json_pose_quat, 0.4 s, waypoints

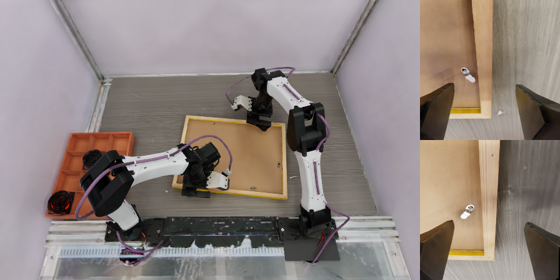R 443 -194 36, 0 13 -99, 99 -11 -2, 80. L 158 102 34, -2 -12 -99, -99 13 0, 71. Camera -172 15 954, 50 2 -87, -1 -100 -2
{"right": {"position": [0.443, -0.194, 0.036], "rotation": [0.049, -0.745, -0.664, -0.042], "gripper": 0.080}, "left": {"position": [0.158, 0.102, 0.034], "rotation": [0.047, 0.658, -0.750, 0.039], "gripper": 0.071}}

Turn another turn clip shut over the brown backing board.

{"right": {"position": [0.441, -0.196, 0.022], "rotation": [0.045, -0.749, -0.660, -0.044]}, "left": {"position": [0.157, 0.103, 0.022], "rotation": [0.047, 0.664, -0.745, 0.040], "gripper": 0.072}}
